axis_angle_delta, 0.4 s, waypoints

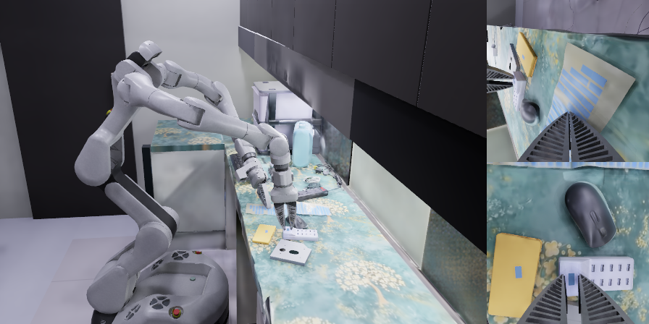R 615 -260 46, 13 0 -99, 99 4 13, 19. L 526 -23 13, 40 -68 -62, -32 53 -79, 0. Camera 618 -1758 854, -11 93 -34, 99 12 0

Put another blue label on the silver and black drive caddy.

right position: -2.5 3.8 1.3; rotation: -0.09 0.99 -0.12 1.5; gripper: 1.4
left position: 0.0 0.0 0.0; rotation: 0.39 -0.55 -0.74 0.1
